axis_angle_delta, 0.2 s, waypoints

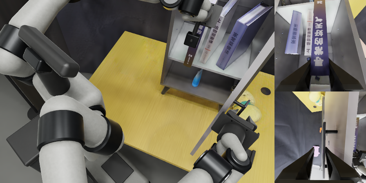R 308 -396 523, 94 6 -35, -7 100 0, 32. L 517 -107 602, 73 21 -65, -27 96 1, 35. Camera -106 -365 1064, 41 38 -83, 69 -73 1

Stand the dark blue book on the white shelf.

right position: 0.0 0.0 0.0; gripper: 3.2
left position: 1.6 0.8 0.2; rotation: 0.27 -0.49 0.83 1.4; gripper: 0.0
